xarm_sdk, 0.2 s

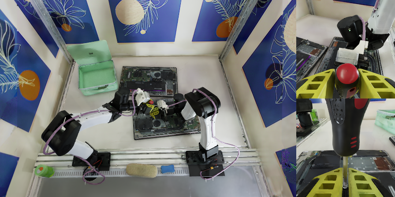R 251 -23 57, -7 99 -14, 100 7 -3, 5. L 256 -24 170, 23 -90 -36, -96 -27 7, 30. Camera -164 -9 951, 50 0 -86, -2 -100 -1
right.set_servo_cartesian([251.0, -22.7, 57.0, -168.9, -81.6, 83.1])
right.set_gripper_position(46)
left.set_servo_cartesian([256.2, -24.3, 170.2, 169.5, -68.6, -64.4])
left.set_gripper_position(273)

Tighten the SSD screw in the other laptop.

right.set_servo_cartesian([249.6, -22.1, 57.0, -173.0, -81.7, 87.2])
right.set_gripper_position(18)
left.set_servo_cartesian([250.0, -23.2, 167.1, 171.6, -68.1, -82.0])
left.set_gripper_position(0)
